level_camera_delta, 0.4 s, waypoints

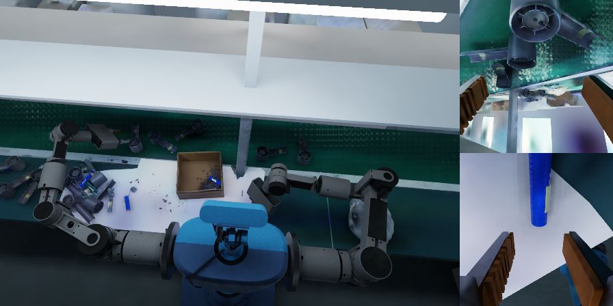R 126 1126 425, -20 97 -14, 59 1 -81, 31. L -500 1060 764, 51 69 51, -69 -2 72, 68. Camera 1203, 1 84 54, 100 -1 0

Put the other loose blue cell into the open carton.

R498517498500500500501 L500500500500500500501
